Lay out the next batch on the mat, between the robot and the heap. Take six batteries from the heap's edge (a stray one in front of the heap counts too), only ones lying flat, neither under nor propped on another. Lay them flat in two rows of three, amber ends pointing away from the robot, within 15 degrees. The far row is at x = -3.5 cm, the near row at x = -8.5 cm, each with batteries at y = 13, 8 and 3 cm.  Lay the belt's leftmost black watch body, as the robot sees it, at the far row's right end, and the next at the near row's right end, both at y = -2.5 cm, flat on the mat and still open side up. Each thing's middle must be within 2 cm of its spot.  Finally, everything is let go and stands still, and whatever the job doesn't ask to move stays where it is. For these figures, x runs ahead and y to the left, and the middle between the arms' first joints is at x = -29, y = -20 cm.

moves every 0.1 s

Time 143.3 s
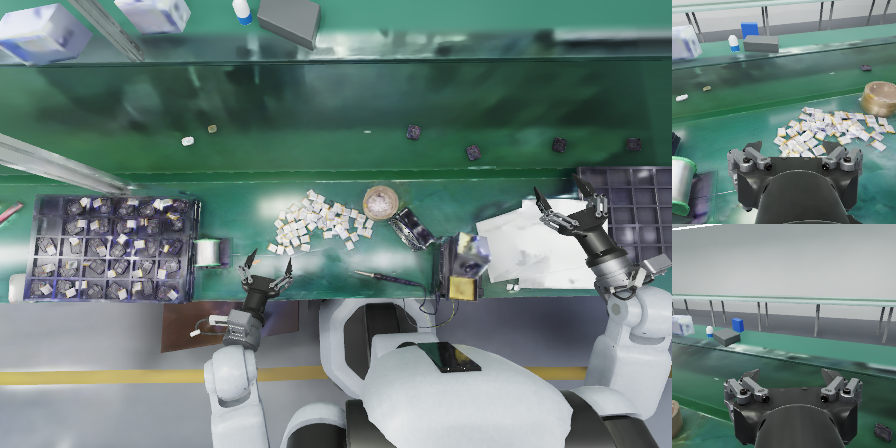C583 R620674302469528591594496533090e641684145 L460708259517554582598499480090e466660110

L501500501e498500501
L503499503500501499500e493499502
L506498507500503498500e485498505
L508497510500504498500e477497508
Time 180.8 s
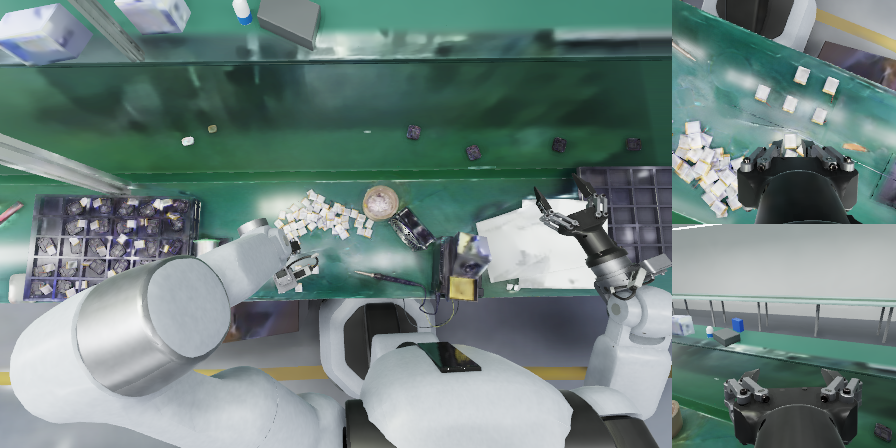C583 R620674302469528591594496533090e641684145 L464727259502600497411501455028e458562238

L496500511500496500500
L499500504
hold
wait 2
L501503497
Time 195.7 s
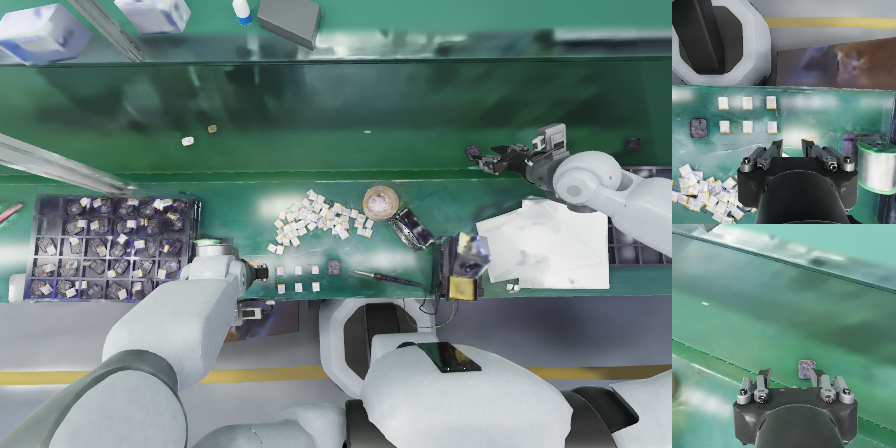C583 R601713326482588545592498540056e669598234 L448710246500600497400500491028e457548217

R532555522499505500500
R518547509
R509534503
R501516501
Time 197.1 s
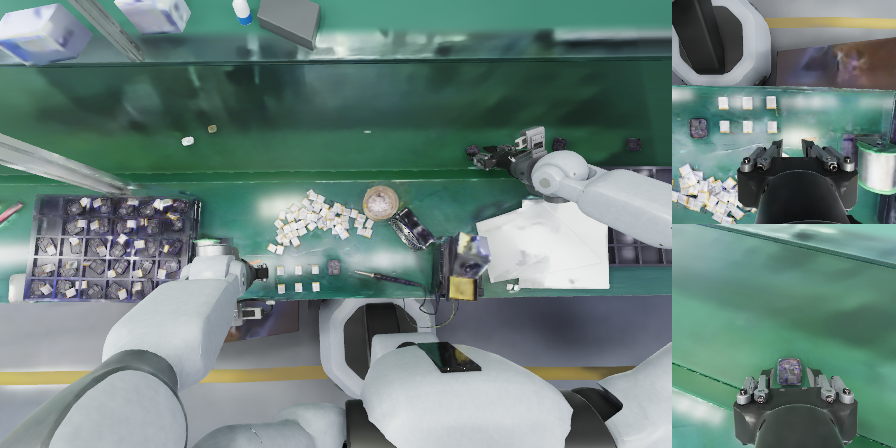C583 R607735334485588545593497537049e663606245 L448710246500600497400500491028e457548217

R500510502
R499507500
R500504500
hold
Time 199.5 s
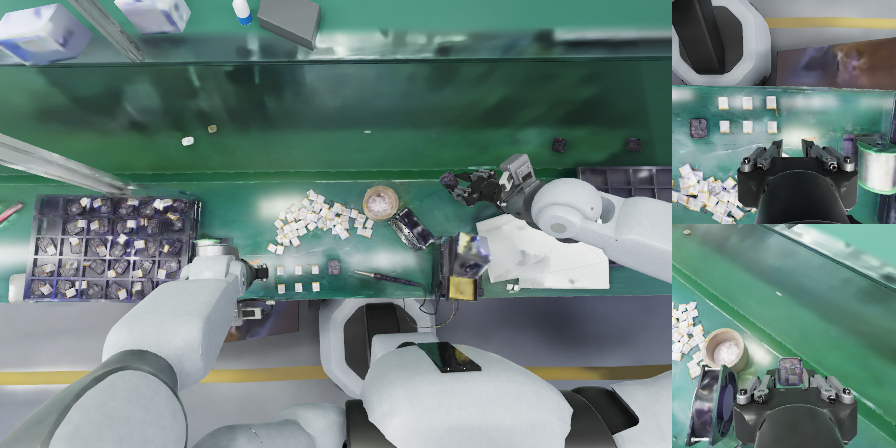C583 R570702301469588536573498568037e666593235 L448710246500600497400500491028e457548217

R447494451500477500490e482483515
R448496451500477500490e476480519
R450498451501477499490
R450499451501477500490
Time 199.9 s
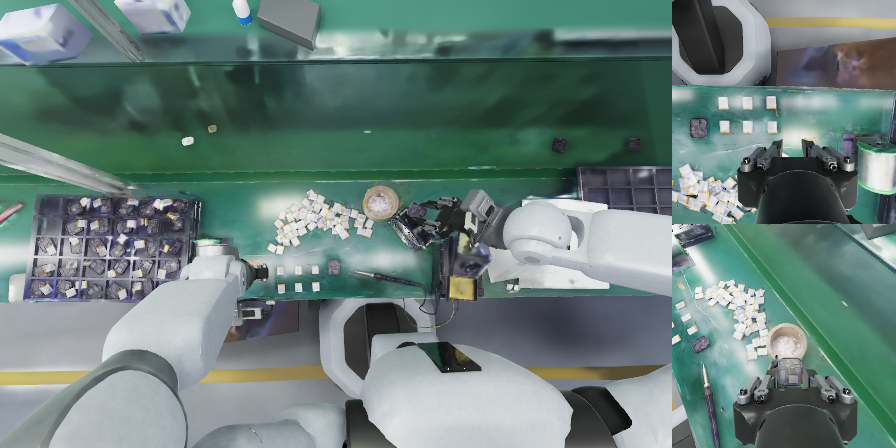C583 R548700282459588524547498588037e656587243 L448710246500600497400500491028e457548217

R448501450500477500490
R449503450500478500490e456486530
R449505451500479500490e449488531
R451507452500479500490
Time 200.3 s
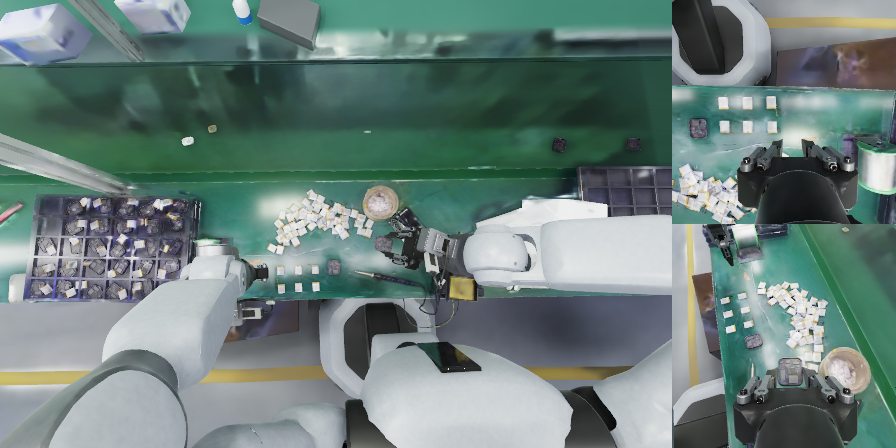C583 R527703262454588510518498598037e638583256 L448710246500600497400500491028e457548217

R450512453500481500490
R450517454500484500490
R455529458500487501490
R460540463500490501490
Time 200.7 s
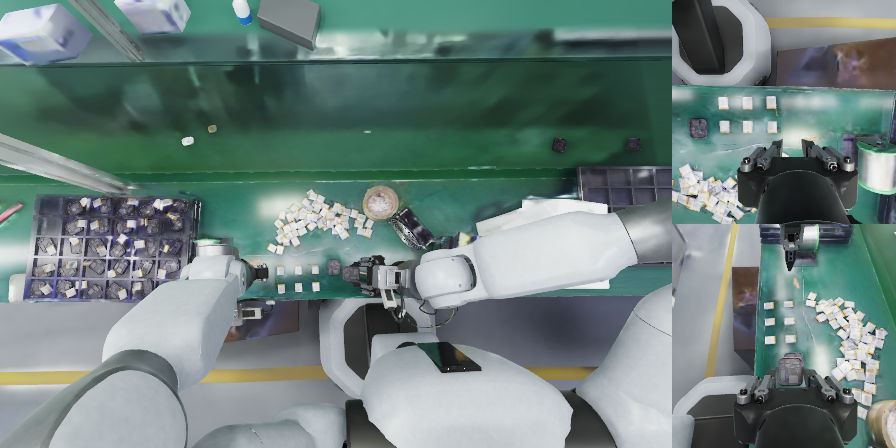C583 R507713244452588500497498600037e615590268 L448710246500600497400500491028e457548217

R470549471500494500490
R476551478500496500490e471569521
R487542488e492566514
R492531492
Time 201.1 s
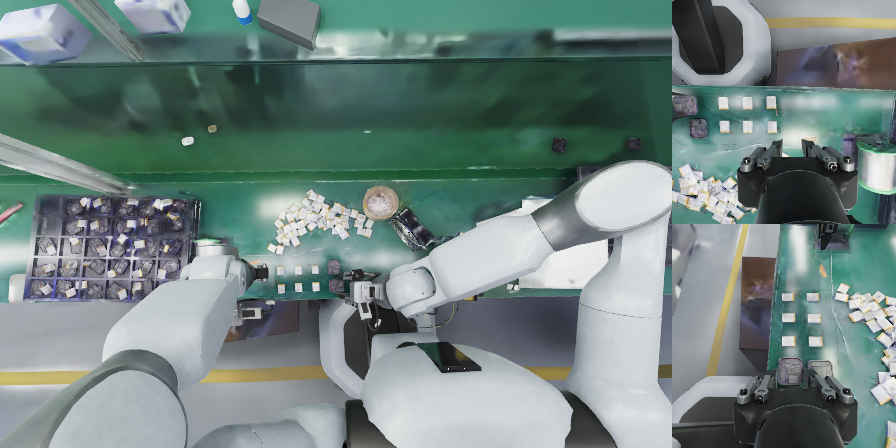C583 R499731237453588498491498600037e603611275 L448710246500600497400500491028e457548217

R496519499
R498513500e506526501
R498507502e511524501
R498504501
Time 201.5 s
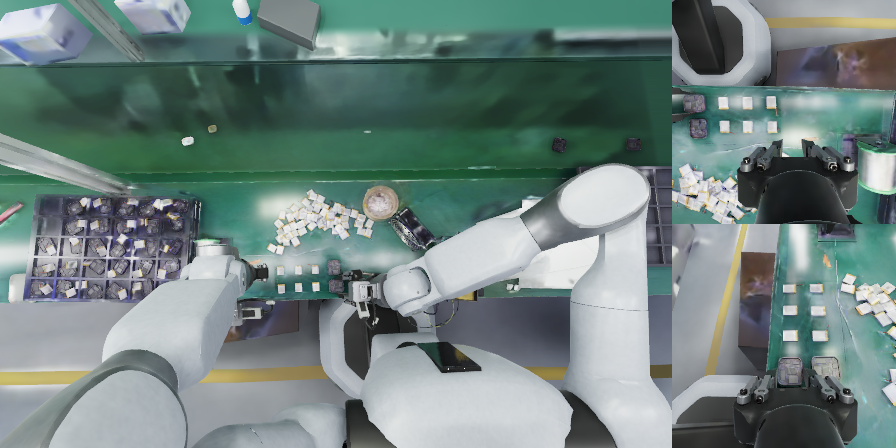C583 R499737236453588498491498600037e603619276 L448710246500600497400500491028e457548217

R497500502500501501514
R497500502500501500507
R498499502500500500505
R498498501e504506500
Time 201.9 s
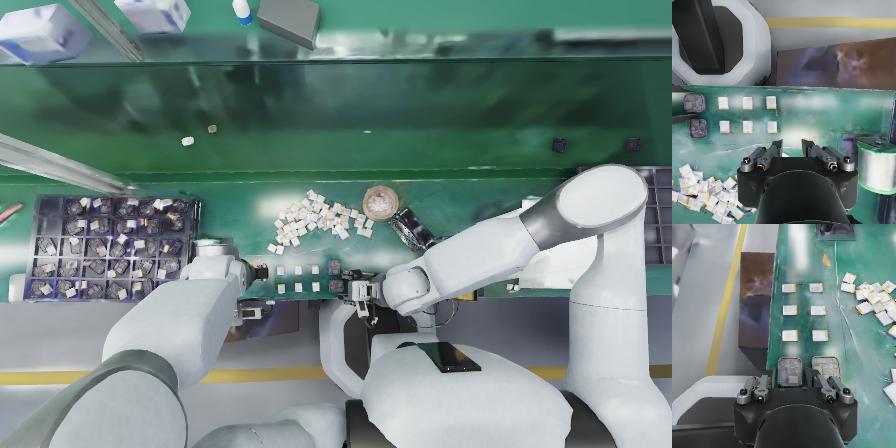C583 R499737236453588497492499600044e604620276 L448710246500600497400500491028e457548217

R498498502e505506500
R498499501
R499499502
hold
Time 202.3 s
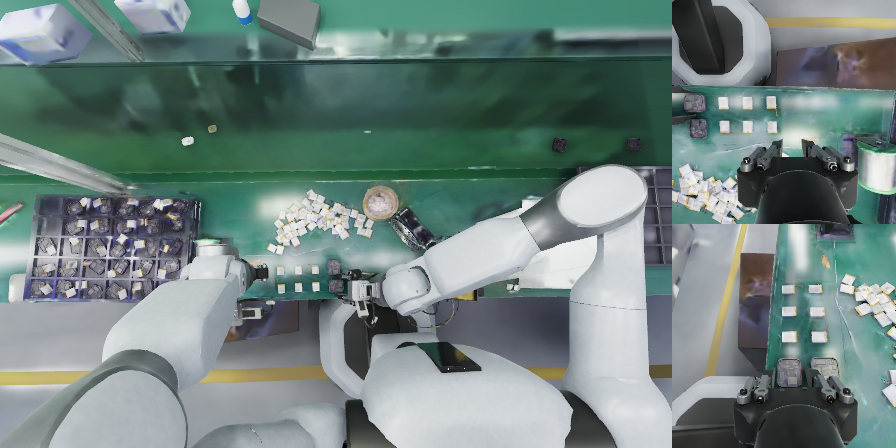C583 R499737236453588498492498600044e604621276 L448710246500600497400500491028e457548217

hold
hold
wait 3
R500488500
R500476500
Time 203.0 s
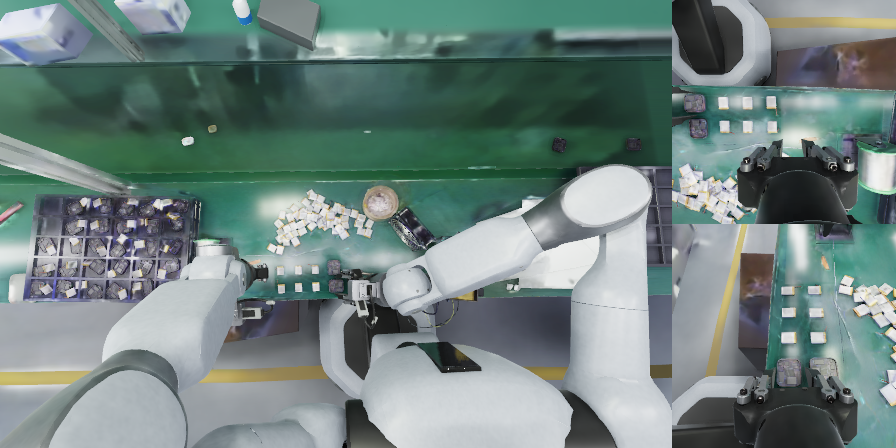C583 R499734236453588497492499600044e607619275 L448710246500600497400500491028e457548217

R509457505
R520447510
R520455511
R517469508
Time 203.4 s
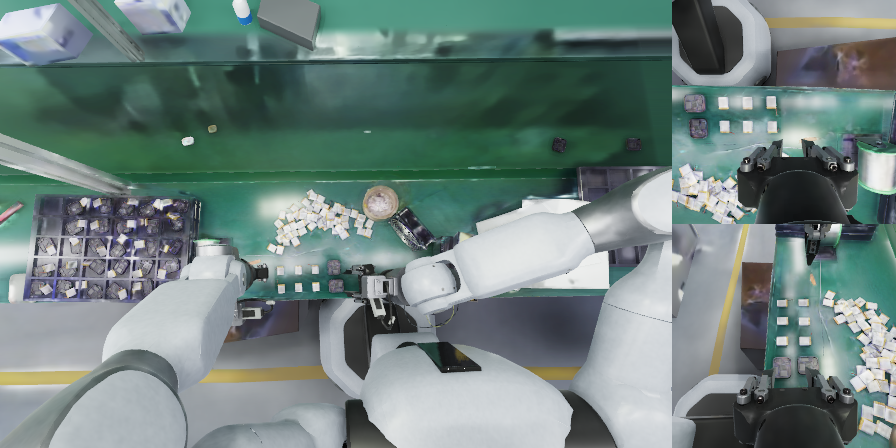C583 R506717240453588497492498600044e617607273 L448710246500600497400500491028e457548217

R510486503e508474493
R503495501e497482497
R502500499
hold
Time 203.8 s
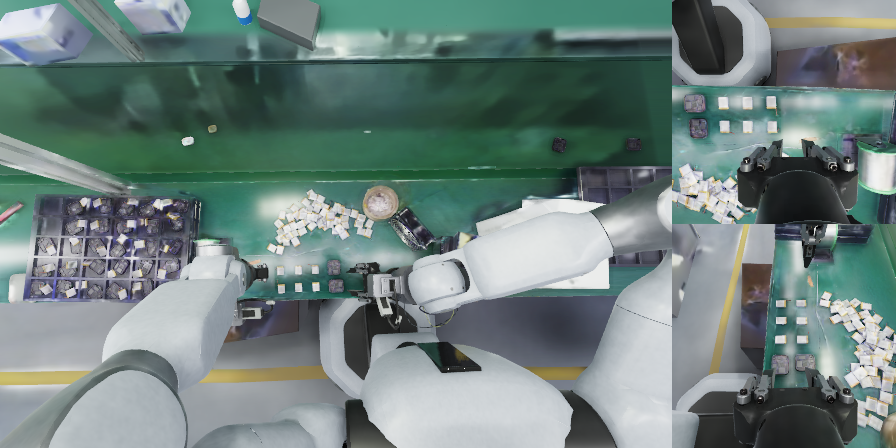C583 R507714241453588498492498600044e619601271 L448710246500600497400500491028e457548217

hold
hold
hold
hold
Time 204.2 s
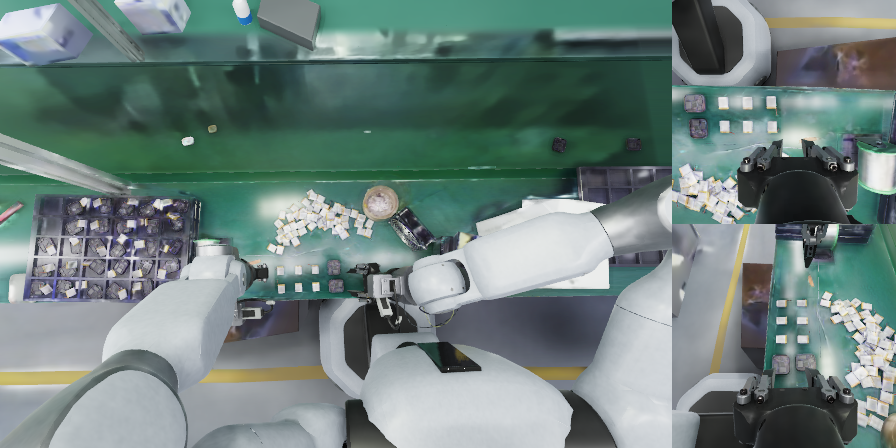C583 R507714241453588498492498600044e619601271 L448710246500600497400500491028e457548217

hold
hold
hold
hold
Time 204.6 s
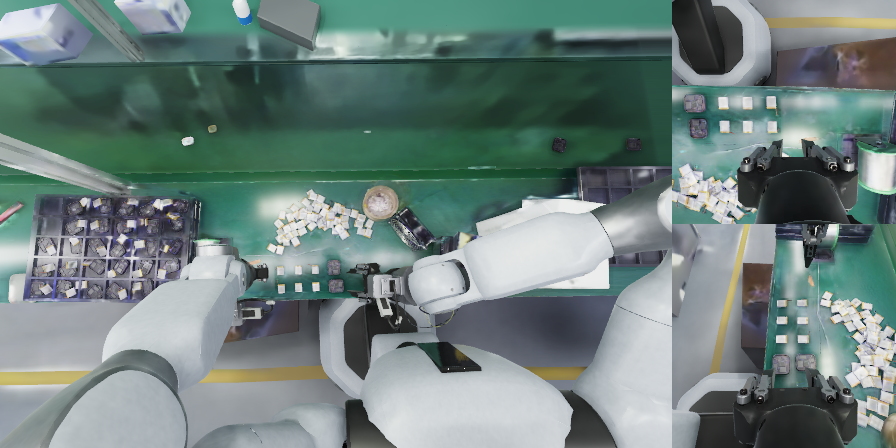C583 R507714241453588498492498600044e618601271 L448710246500600497400500491028e457548217

hold
hold
hold
hold
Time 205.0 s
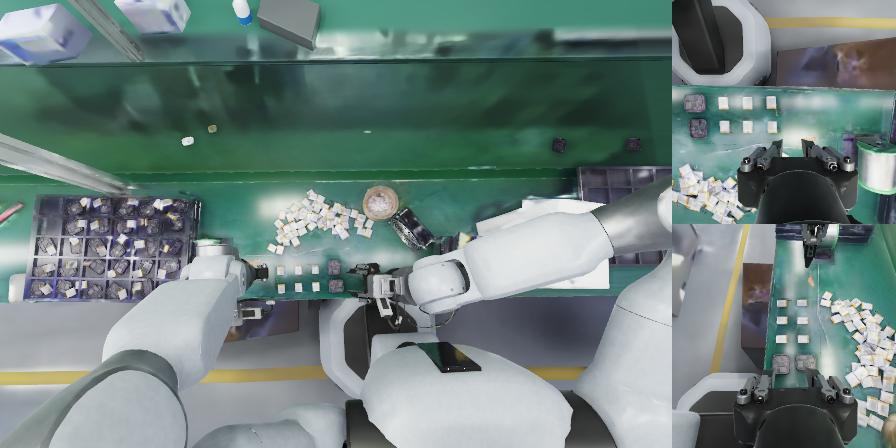C583 R507714241453588498492498600044e618601271 L448710246500600497400500491028e457548217

done
